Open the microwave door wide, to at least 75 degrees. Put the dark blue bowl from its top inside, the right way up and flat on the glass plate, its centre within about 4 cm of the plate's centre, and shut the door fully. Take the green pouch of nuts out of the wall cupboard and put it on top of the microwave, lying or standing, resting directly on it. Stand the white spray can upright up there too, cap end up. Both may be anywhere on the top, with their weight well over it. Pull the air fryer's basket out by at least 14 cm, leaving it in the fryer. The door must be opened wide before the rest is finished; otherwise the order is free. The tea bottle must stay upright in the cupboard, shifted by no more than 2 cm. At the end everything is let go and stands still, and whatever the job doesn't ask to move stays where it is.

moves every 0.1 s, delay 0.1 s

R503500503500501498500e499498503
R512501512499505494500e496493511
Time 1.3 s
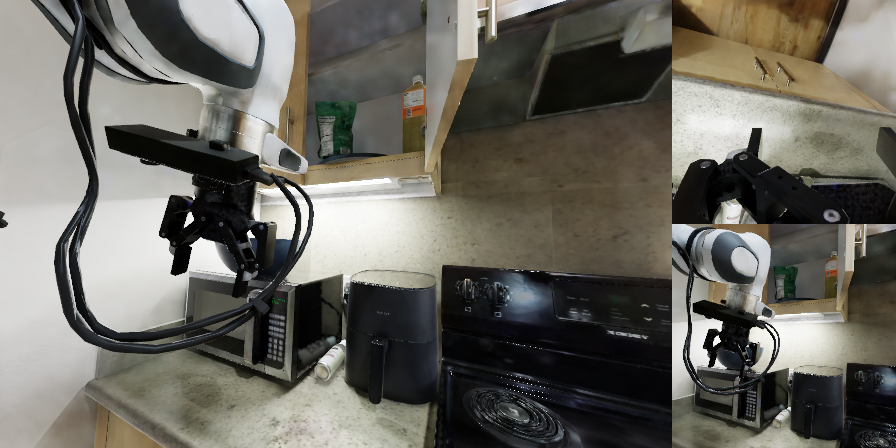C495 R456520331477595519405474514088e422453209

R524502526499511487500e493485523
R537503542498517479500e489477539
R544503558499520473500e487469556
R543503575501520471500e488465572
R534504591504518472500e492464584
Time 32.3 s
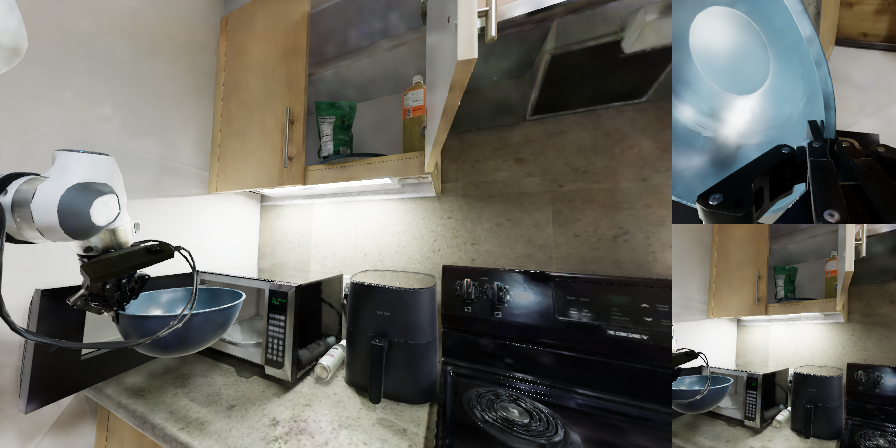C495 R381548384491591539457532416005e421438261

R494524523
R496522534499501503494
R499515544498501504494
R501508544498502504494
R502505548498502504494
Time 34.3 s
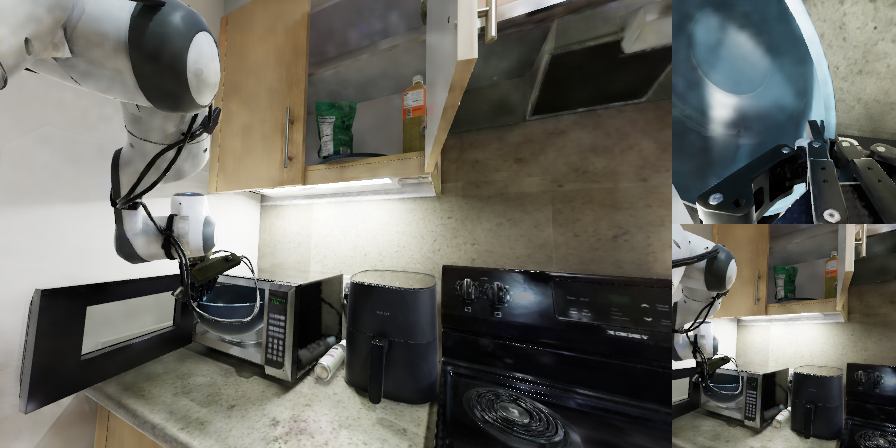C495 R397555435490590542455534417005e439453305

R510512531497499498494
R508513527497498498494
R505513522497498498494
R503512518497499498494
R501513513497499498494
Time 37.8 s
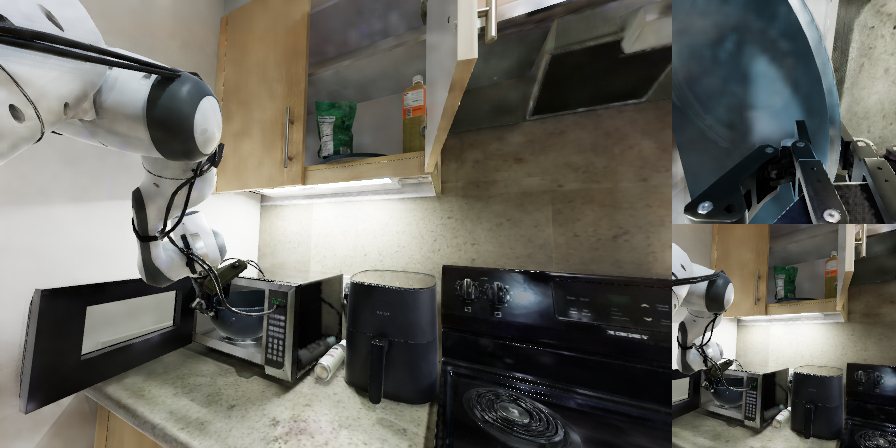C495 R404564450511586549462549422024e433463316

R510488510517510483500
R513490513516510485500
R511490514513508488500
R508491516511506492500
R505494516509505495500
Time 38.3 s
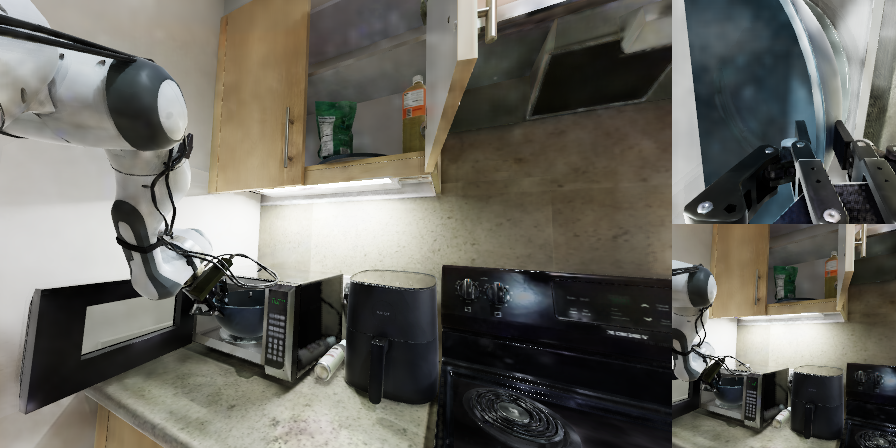C495 R409561452534571561470570435024e423463316

R503496516507504496500
R503498515506504497500
R501498515506504497500
R501498515506503498500
R499498513506503498500
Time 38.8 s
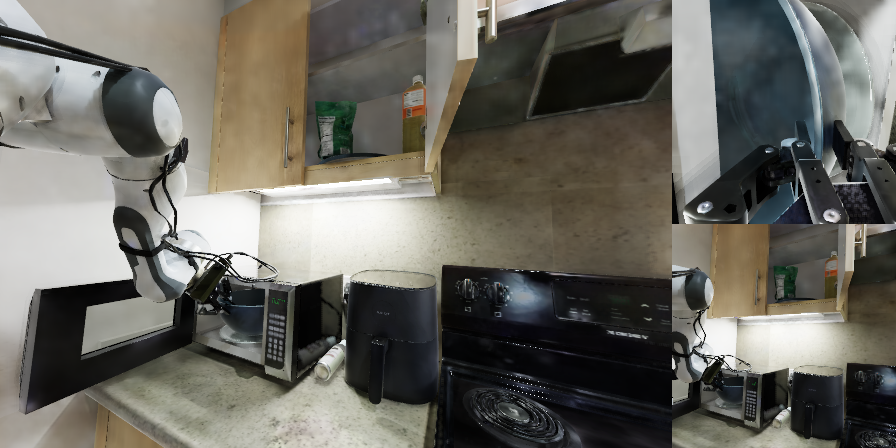C495 R411561456541565564472576441024e420465317

R498499510505502499500
R497499507504502500500
R497499506503501501500
R497499505503501501500
R497499505503501501500
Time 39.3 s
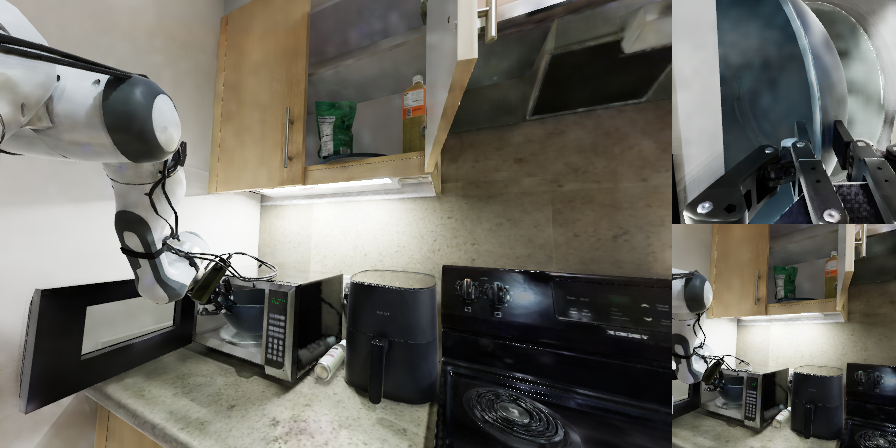C495 R412561458543563565473578443024e419466318

R497499504
R497500502
R499499501
R500500500
hold
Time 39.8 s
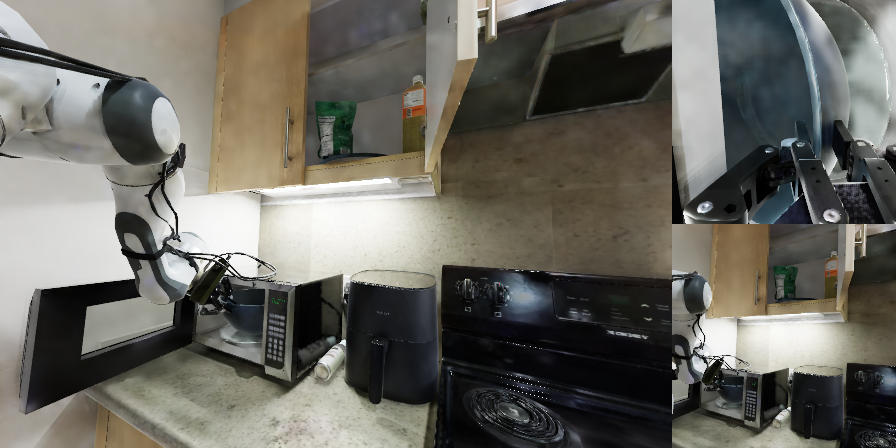C495 R411560459543561566472579445024e418466318

hold
R492488487
R484476474
R475466458497499503500
R470460443494498505500
R472464436490498508500
R477470433487496509500
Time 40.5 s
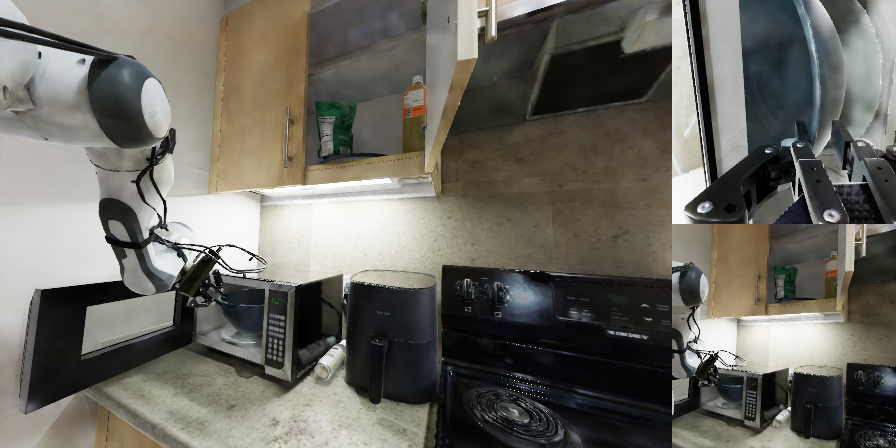C495 R403552454540562567470578445024e418461313

R481477434485495510500
R489486447488495508500
R488488450488494509500
R483489451488493510500
R477487448487492512500
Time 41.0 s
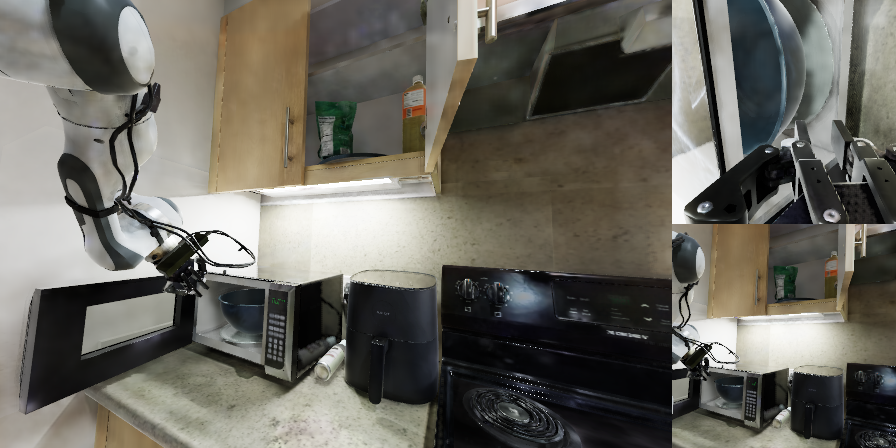C495 R395544438531573560464568436024e421451301

R481488457490493510500
R479485457490493510500
R476484457490493511500
R471483455489492513500
R478486463492493510500
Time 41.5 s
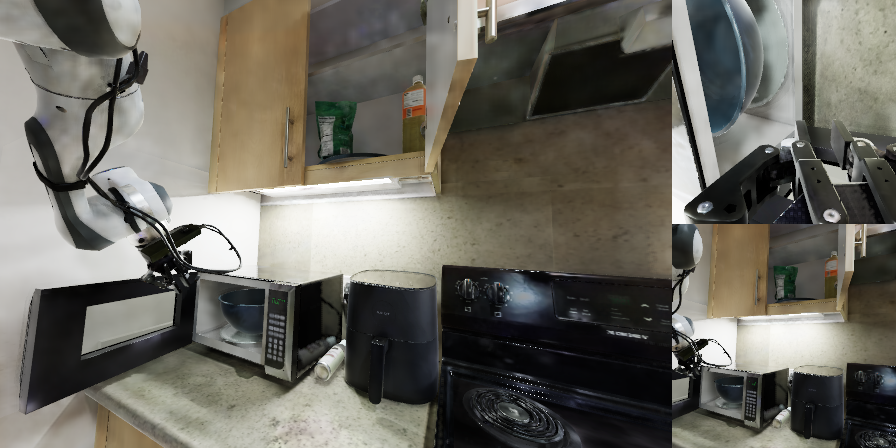C495 R386539427518584552458554427024e423446293

R477485464493493510500
R475486463492494511500
R469484461491494512500
R477487467493494509500
R477486466492494509500
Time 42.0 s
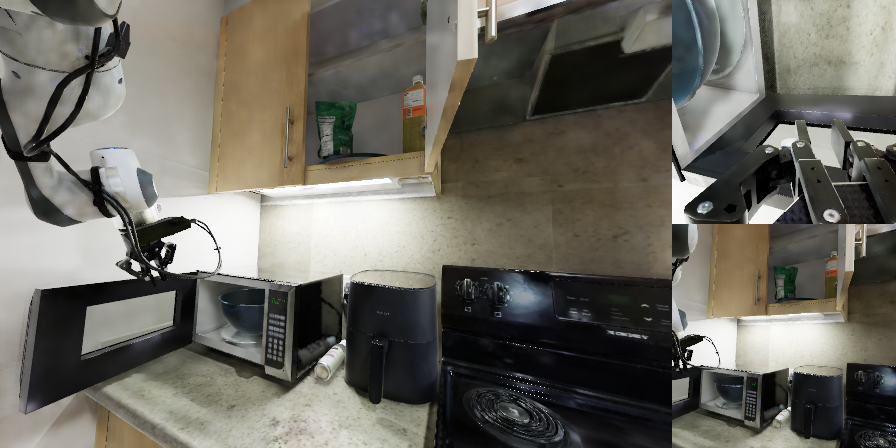C495 R374533418503589545455541421024e423443286

R476486464491494510500
R471484462491494512500
R479486468493495509500
R476487471494495508500
R471488472493495508500
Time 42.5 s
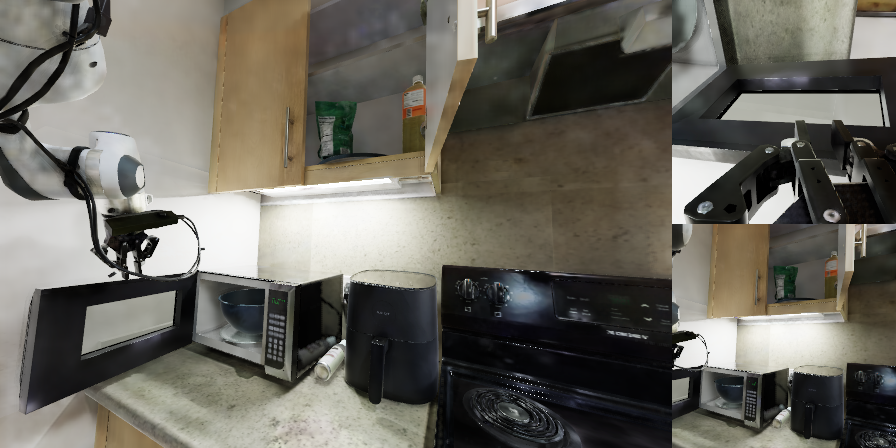C495 R363528410489592537453528416024e423441282

R464487472493494509500
R472489478494495507500
R469491487496495505500
R465494494497496503500
R456497499498496502500
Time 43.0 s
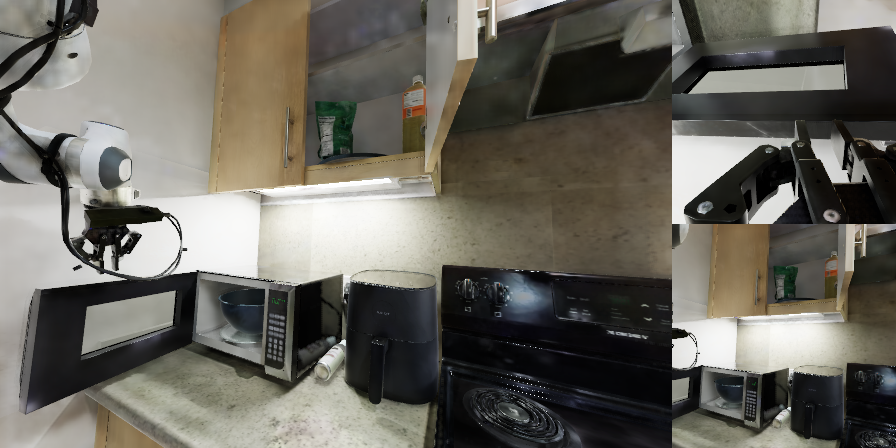C495 R352524404481593532453520414024e422441281

R462500501498498502500
R461506505
R460511508
R461512508
R470524506
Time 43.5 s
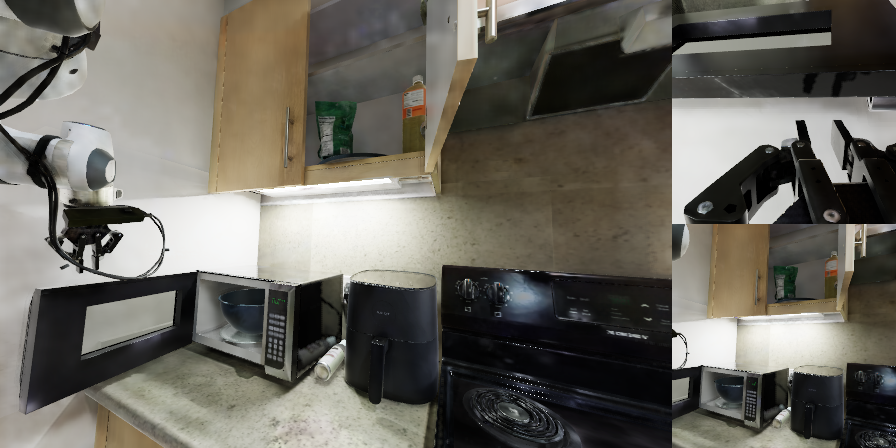C495 R338525404478593531454518413024e419444287

R481535504
R491529503
R504528499
R515527494
R516518492
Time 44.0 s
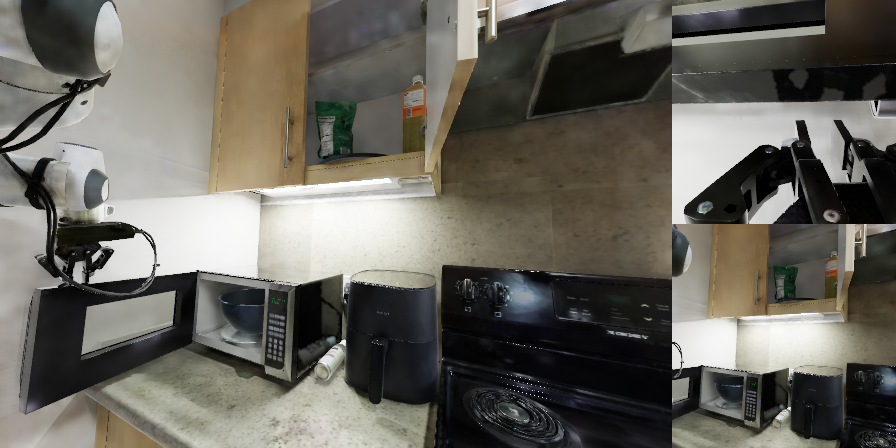C495 R333536406479594528454516413024e417447294

R528511487502500499500
R537502482
R547498478503500498500
R542497478502499498500
R544497477502499498500
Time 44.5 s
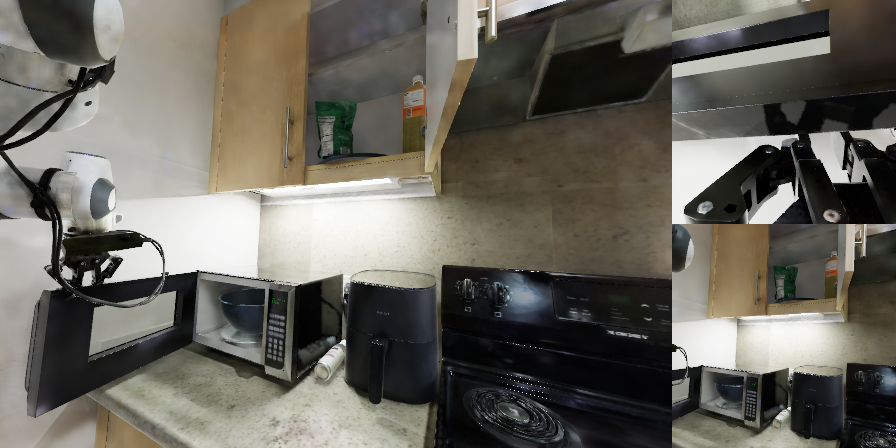C495 R342541404481594529452517414024e419446291

R545497477502499499500
R550497478502500499500
R541497480
R544498483503499499500
R546498485503499499500
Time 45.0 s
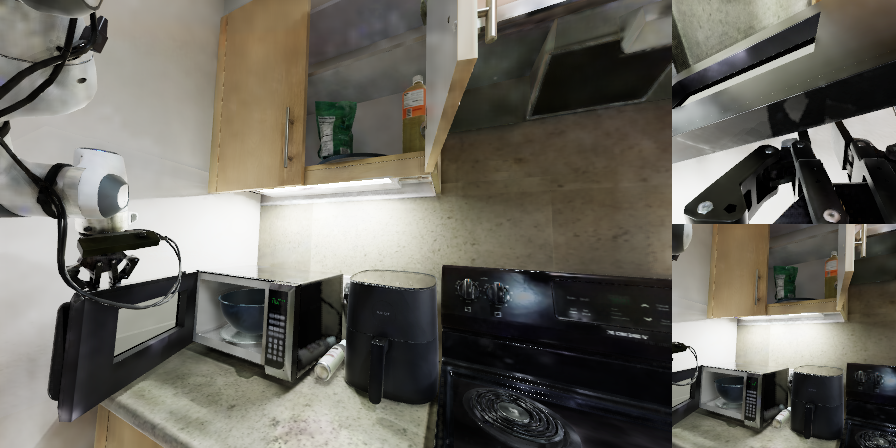C495 R357541401484594530451519415024e422442283

R551498487503499498500
R542498488
R543498491502500499500
R544498493502500499500
R549498496
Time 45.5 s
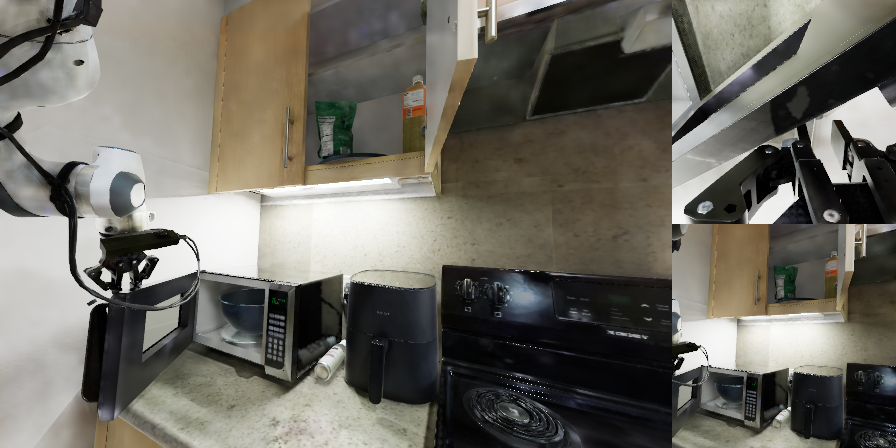C495 R371540400488594531450521416024e424440277

R540499495503499499500
R541499498503499499500
R542499500503499499500
R546498503503499499500
R537498501
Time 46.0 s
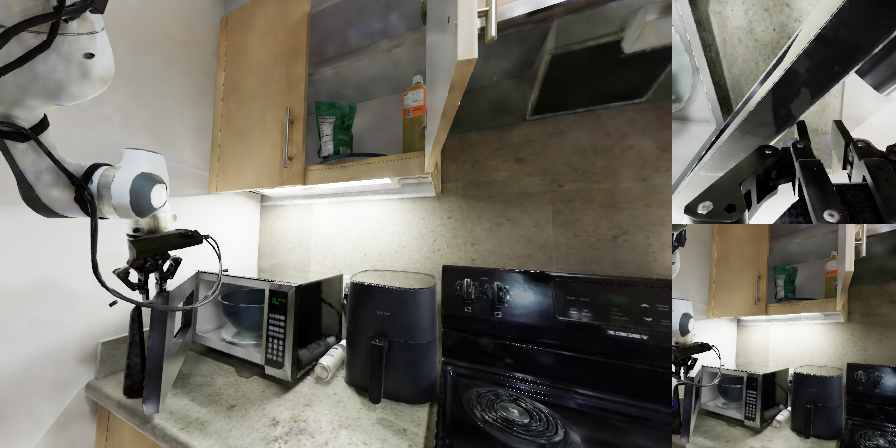C495 R386540403490594533448523418024e426439275

R538498504503500499500
R538499507
R542499511503500499500
R534499509
R534499514502499499500
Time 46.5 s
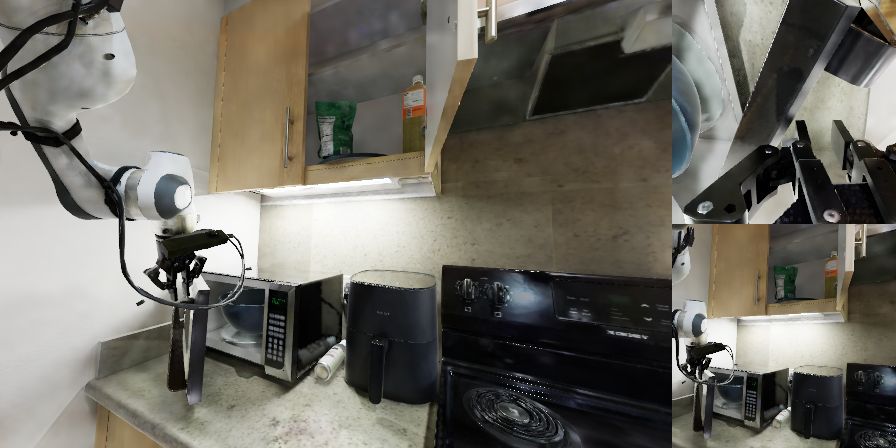C495 R401540407493594534447525419024e428439276

R533500519502499499500
R536500526502499498500
R529501522502498498500
R530502526502498498500
R530502530502498498500
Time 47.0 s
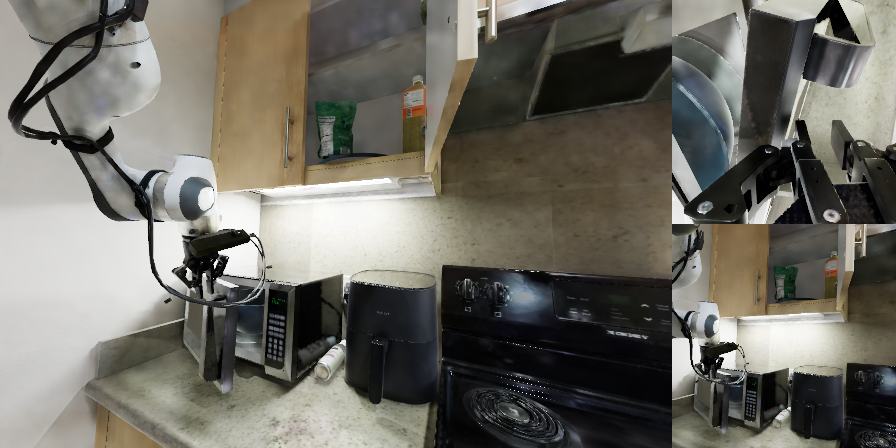C495 R414540414496593535445527421024e430440280

R532501532502498498500
R525501526502498498500
R522501525501497498500
R518500523501497499500
R516500521500497499500
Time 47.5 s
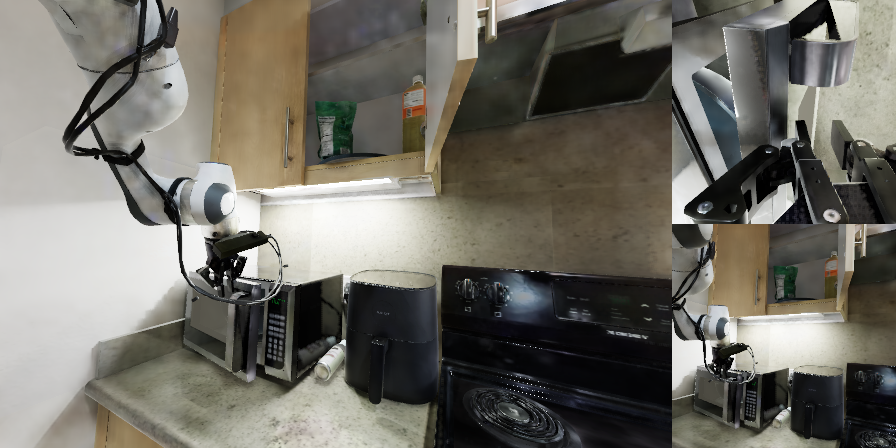C495 R423540423498593537444530423024e433442287

R514500517500497499500
R512500514500497499500
R511500512500497499500
R510499510499496499500
R509499509499496499500
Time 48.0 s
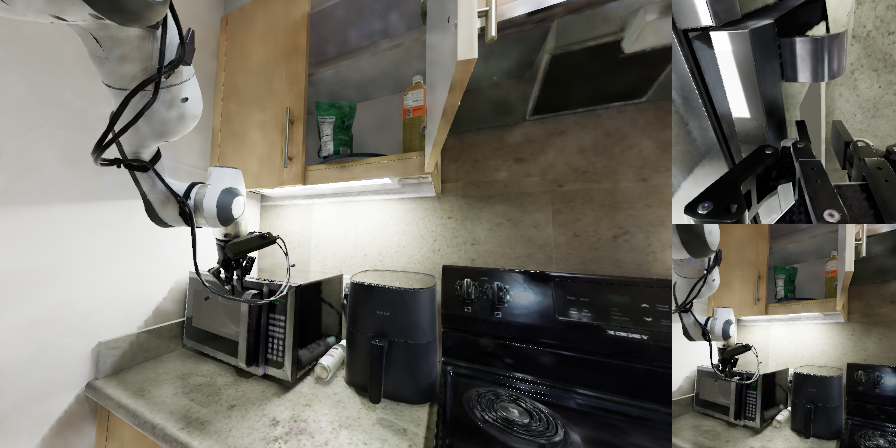C495 R426540428498593538444530423024e434444291

R509499508499497499500
R509499508499497499500
R509499507499497499500
R507499505500497499500
R506499503500497499500
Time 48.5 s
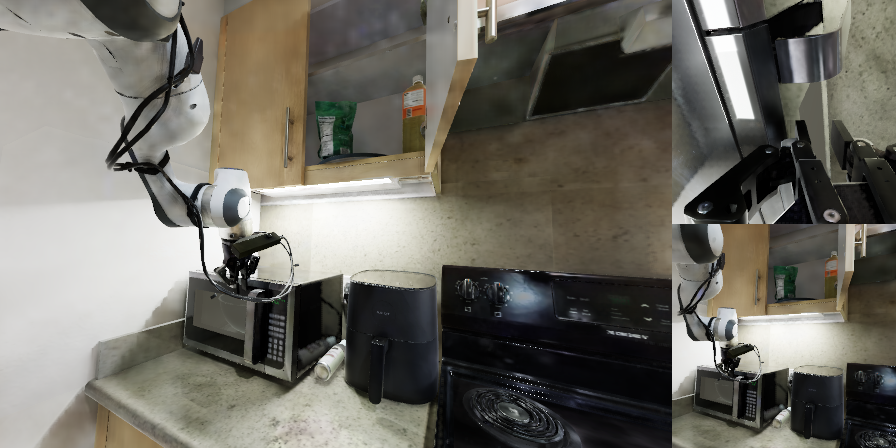C495 R428540431498593537444529423024e435445293

R506499503500497499500
R506499503500497499500
R506499503500497499500
R506499503500497499500
R505499503
R505499504
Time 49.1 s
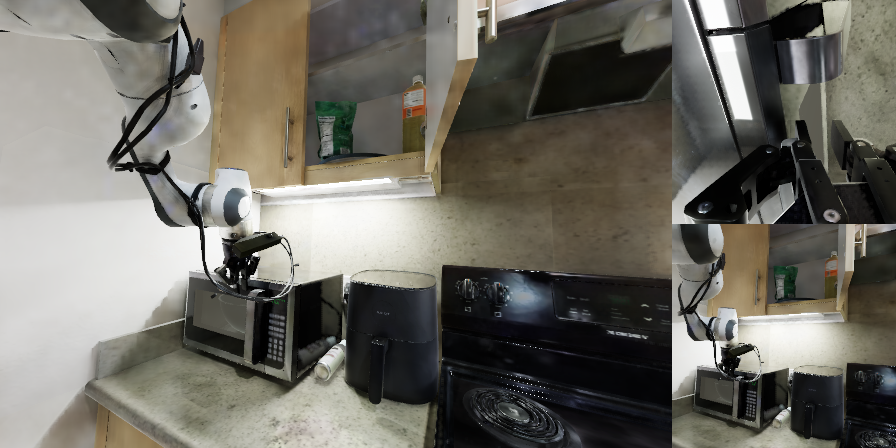C495 R428540431498593536446529421024e435446294

R505499504
R504499504
R504499504
R504499504
R504499504
R502495489502504503500
R500492475503509506500
R498489462503513509500
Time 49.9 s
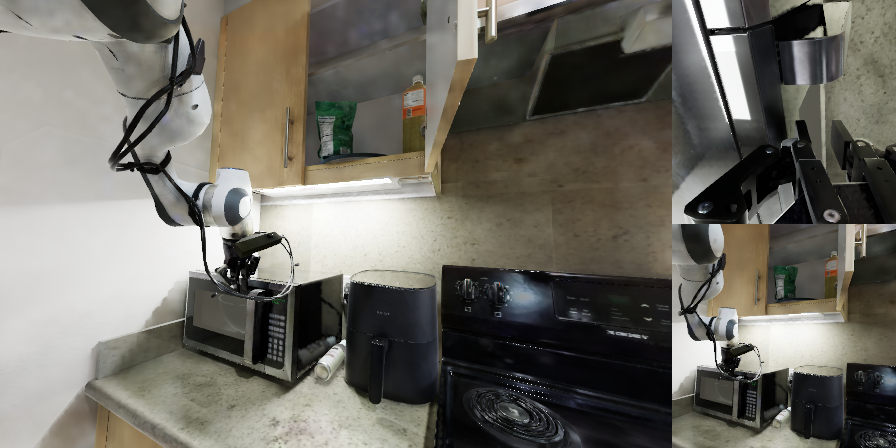C495 R429540430497593536446529421024e435445293

R500489448504517512500
R499491438504520514500
R497494444503517511500
R507502447503518511500
R515508452504520512500
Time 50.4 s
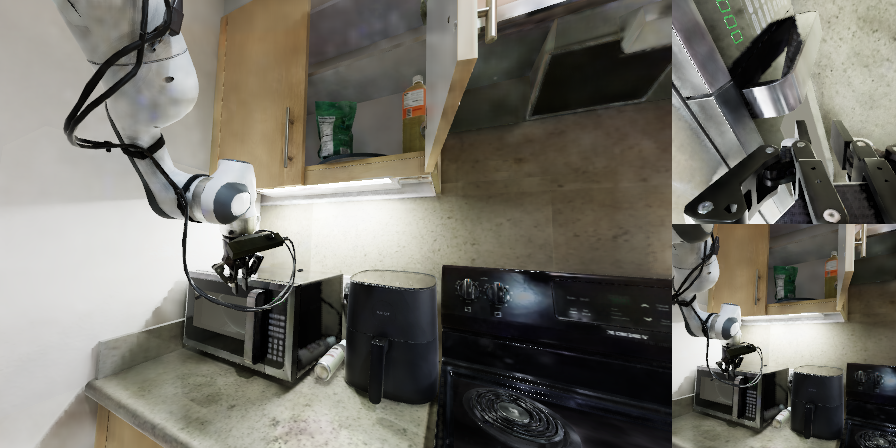C495 R432538420492591540430524432024e434441283

R526515456504522514500
R533519458504523514500
R527515465503517510500
R527514467504517510500
R527514468504517511500
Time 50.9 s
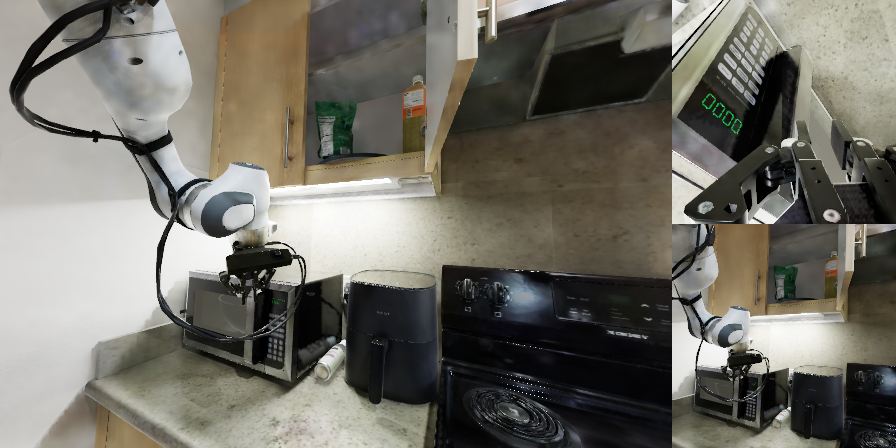C495 R442543411488588545413513452024e433439276

R522511471504514509500
R526513469503515509500
R528514469503517510500
R523511471503515508500
R526513470503516509500
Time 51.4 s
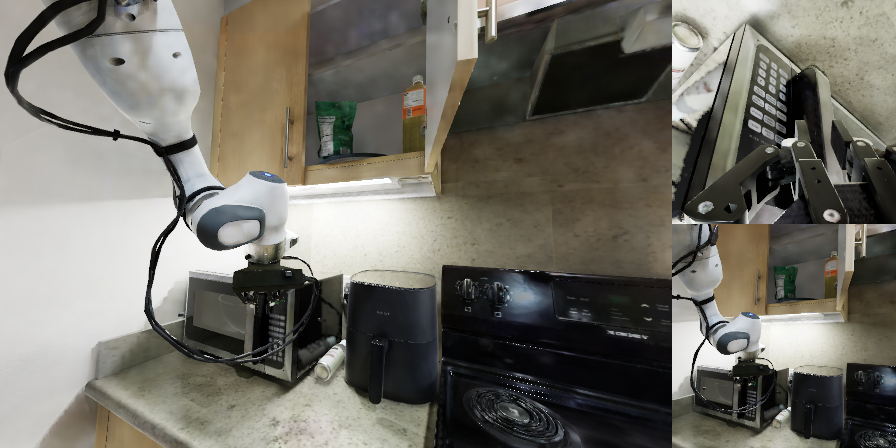C495 R455548405485585551404501471024e435439275

R529515469504517510500
R523512472503514508500
R527516473503516509500
R530518475502518510500
R523517478502515509500
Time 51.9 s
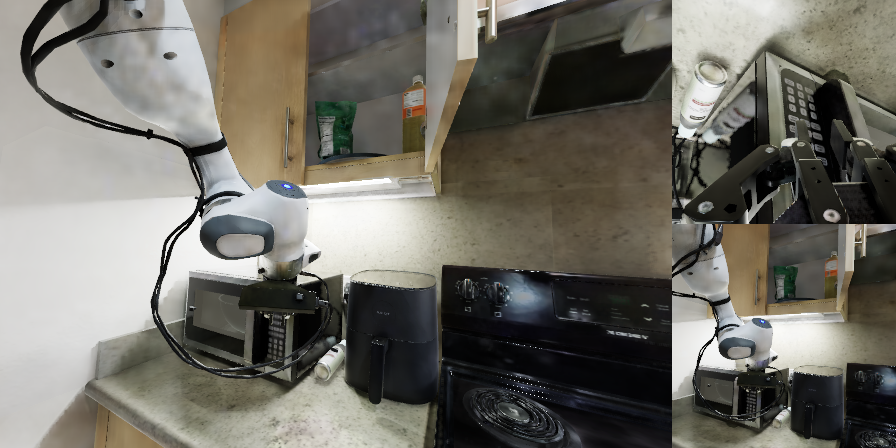C495 R465552400485581557401491487024e436439275

R527522484501515509500
R529525490502516511500
R523522494501514509500
R525524505502514510500
R525526514502514510500
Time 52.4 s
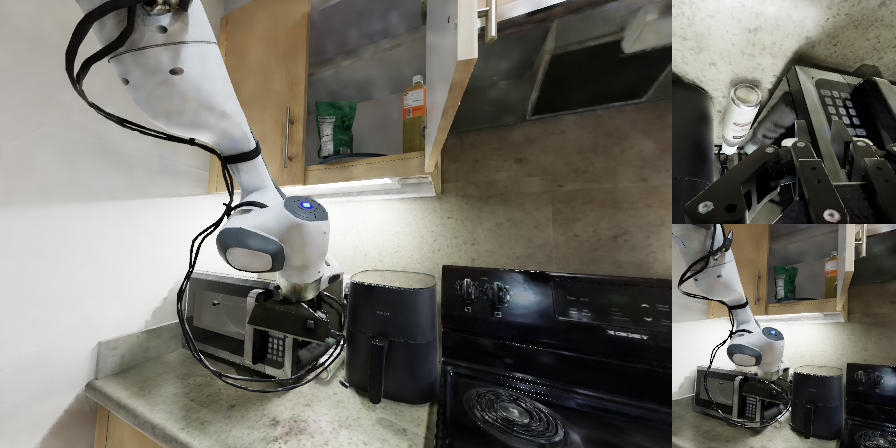C495 R476558397487578561402480505024e440440279

R525527519502514511500
R526529523502514510500
R526530527502514510500
R526530529502514510500
R518523521501510508500
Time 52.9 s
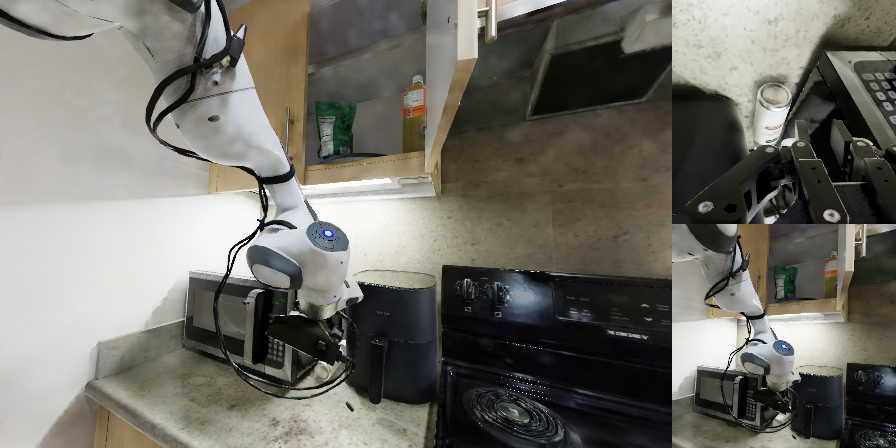C495 R486566405489575565407469520024e445446291

R516524522501510507500
R515525525502511508500
R515526527502512508500
R511523521501509507500
R506523519500507505500
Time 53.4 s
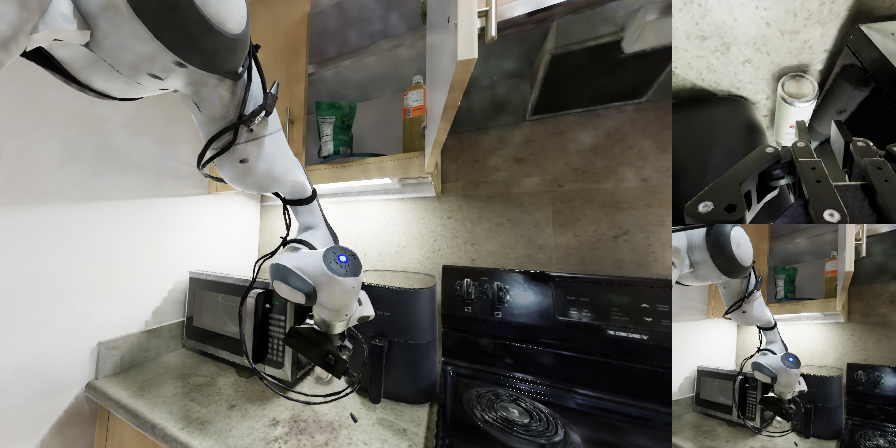C495 R494575415490573568412462528024e451453302

R500521516500506504500
R497518515500505504500
R495516512500505503500
R494513509500504503500
R494511507500504502500
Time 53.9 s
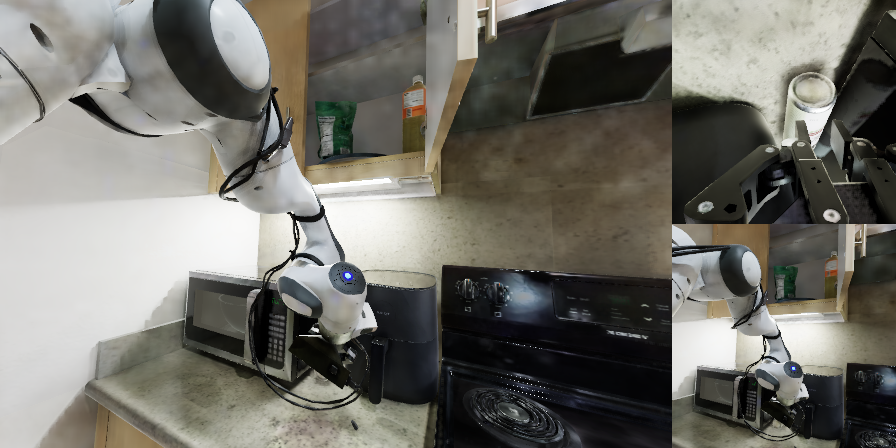C495 R496582422490572568413460530024e454460309

R494509505500504502500
R494508504499504501500
R494509503499503501500
R494509503499503501500
R494507500499503501500
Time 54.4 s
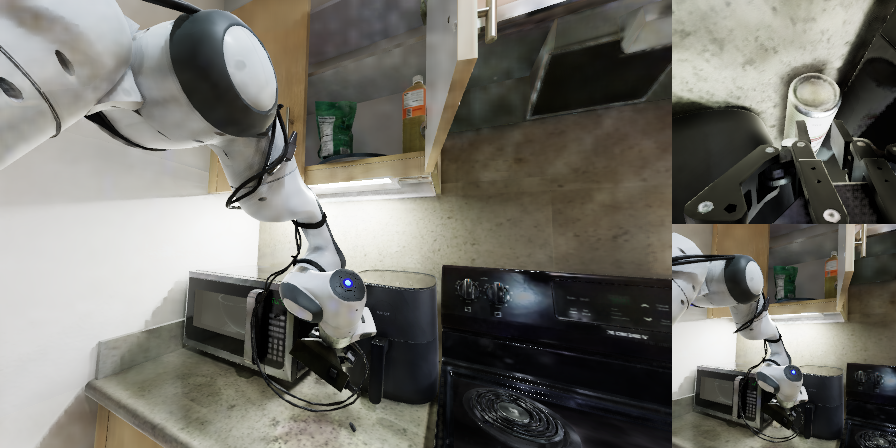C495 R496585425489572569414458530024e455463312

R494505498499503501500
R494503497499504501500
R494501496499504501500
R494501496499504501500
R494501495499503501500
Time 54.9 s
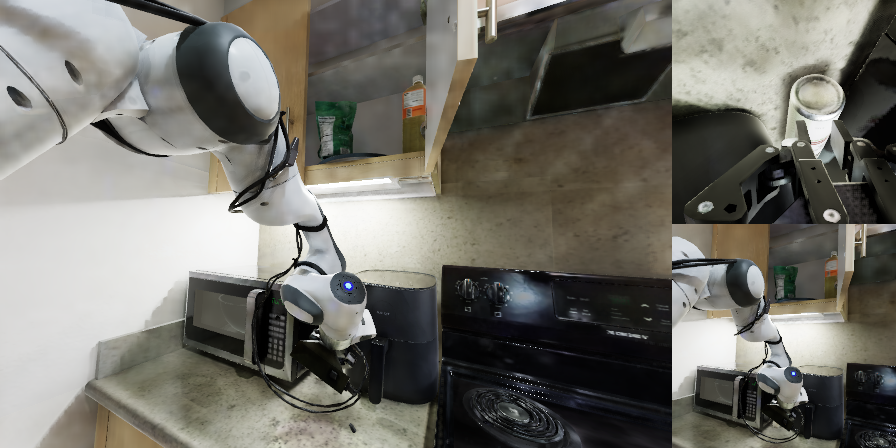C495 R496586426489571569415458530024e455464313

R494501495499503500500
R495501494
R496501494
R498500494
R500498495
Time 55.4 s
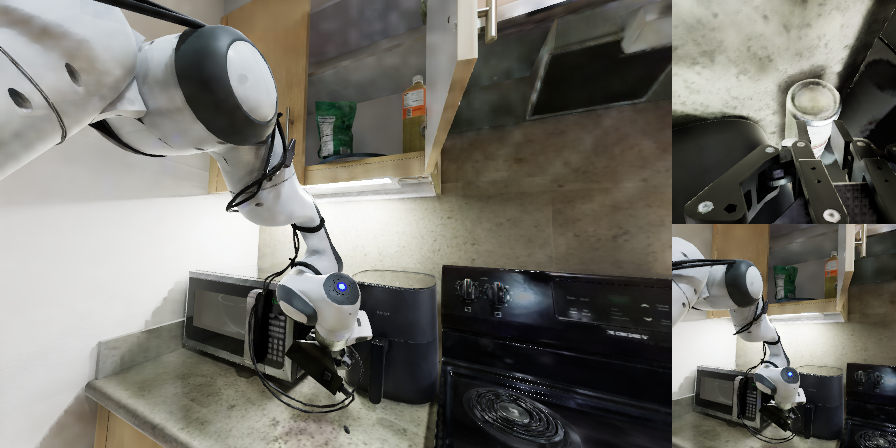C495 R494587426491572569416458533024e455464313

R501497497
R501496498
R501496498
R501496498
R501498499
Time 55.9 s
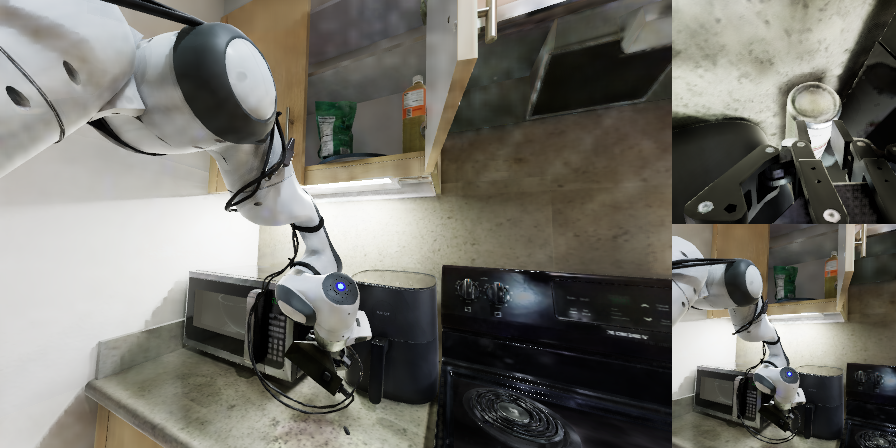C495 R494587425491572569415458533024e454464313

hold
hold
hold
hold
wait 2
R498507508500499501535
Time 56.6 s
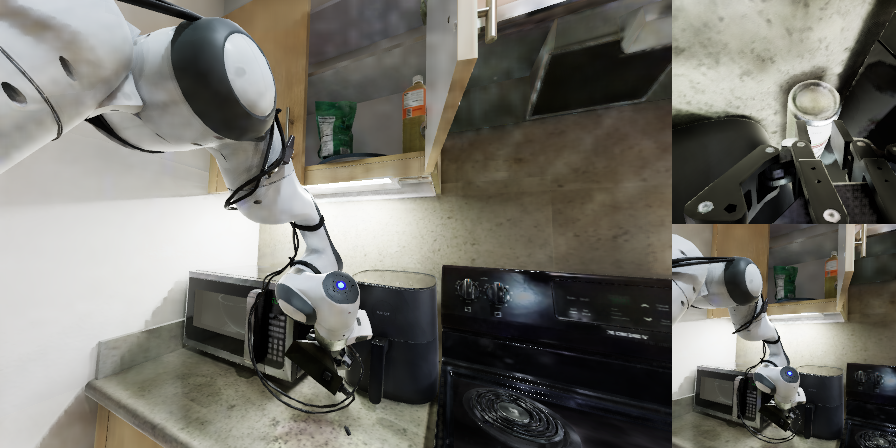C495 R494586425491572569415458533024e454464313

R496514515500499501535
R495519520500499501533
R496523524500499501523
R498520522500500501514
R499519522500500501506
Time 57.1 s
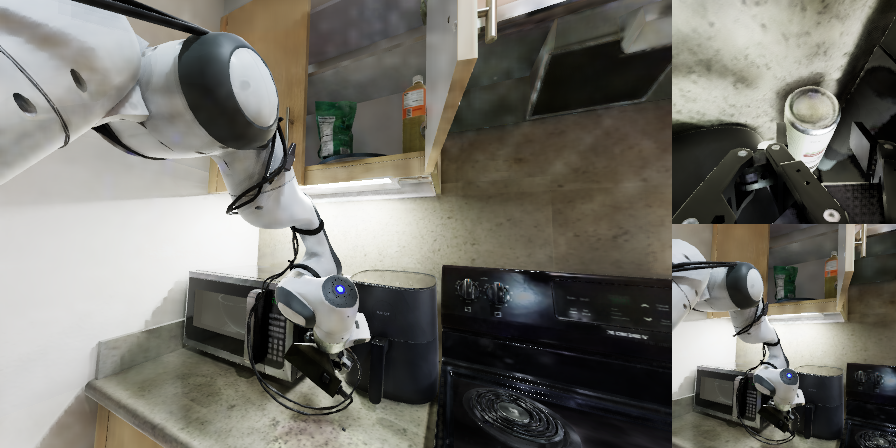C495 R493589427490572568415458533057e455465315

R500517521
R500516521
R500513518
R499512517
R499512517
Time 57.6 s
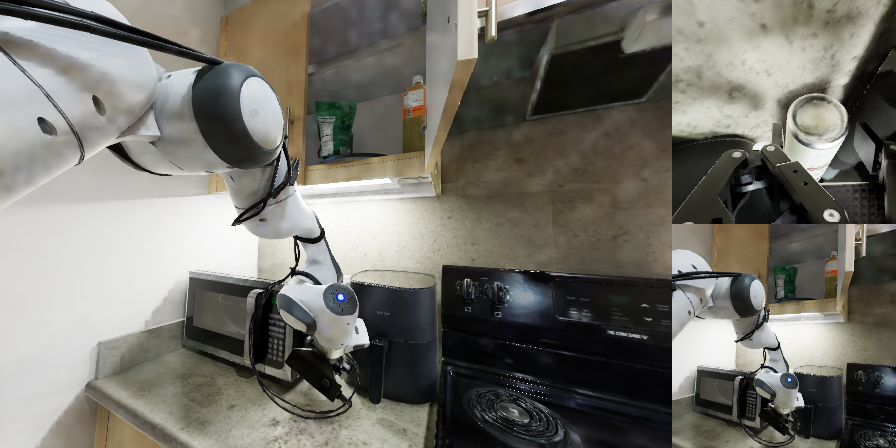C495 R493593431489572568415457532059e456470318

R499512517
R499513517
R499513516
R500511514
R500509512
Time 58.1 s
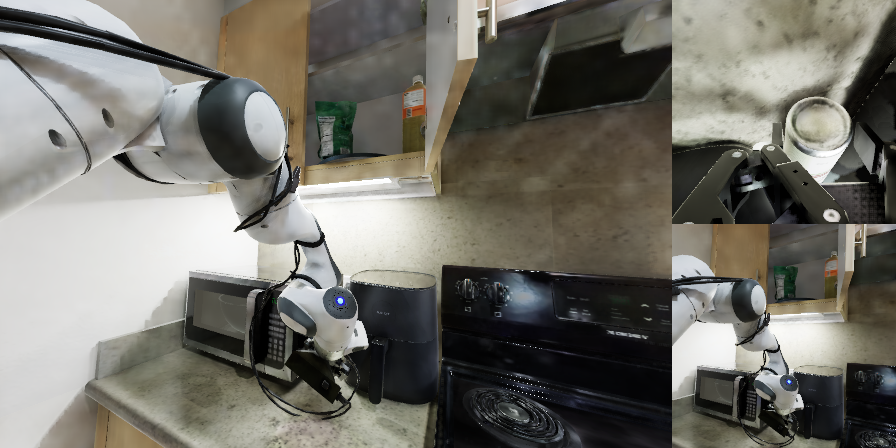C495 R492595433489572569415457531059e456472319

R501508511
R501507510
R501506510
R500506508
R500505505
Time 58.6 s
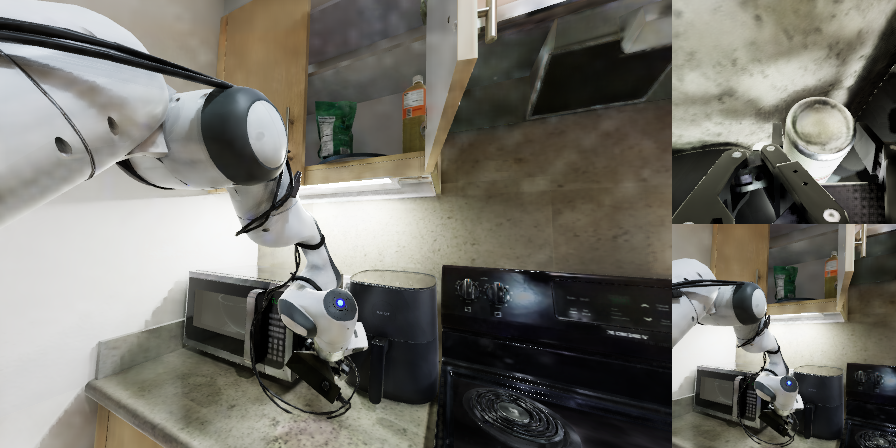C495 R492596435489571569416456531059e456474321

R501504502
R502502500
R502500499
R501499499
R501498498
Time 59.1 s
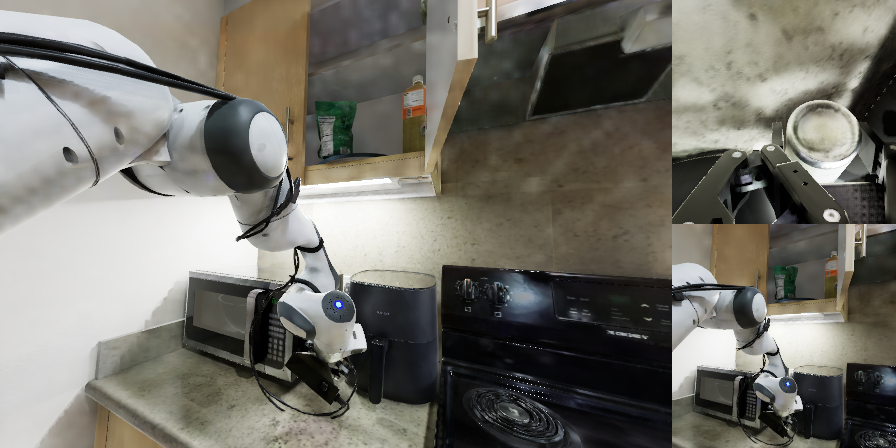C495 R492597436490572569416457533059e456475322

R500499498
R500499498
R500499498
R500499498
R500499498
R500499498
R500499498500500500460
R500499498500500500460
